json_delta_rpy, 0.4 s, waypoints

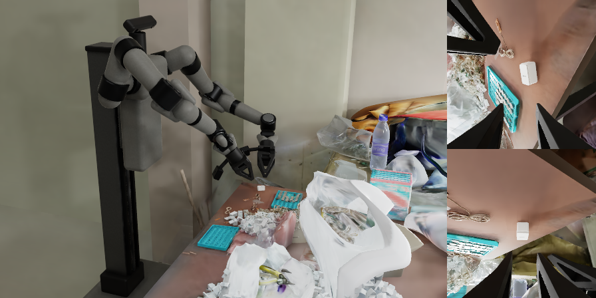R 397 60 59, 49 30 -82, -52 86 1, 22. L 435 127 53, 19 -79 -58, -16 56 -81, 30. Camera 927 -1648 819, -33 88 -34, 94 35 0

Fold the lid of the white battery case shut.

{"right": {"position": {"x": -0.8, "y": -1.8, "z": 0.0}, "rotation": {"roll": -0.2, "pitch": 0.0, "yaw": -0.2}}, "left": {"position": {"x": 0.9, "y": -1.1, "z": 6.1}, "rotation": {"roll": -0.2, "pitch": -0.4, "yaw": -0.4}, "grip": 0.33}}
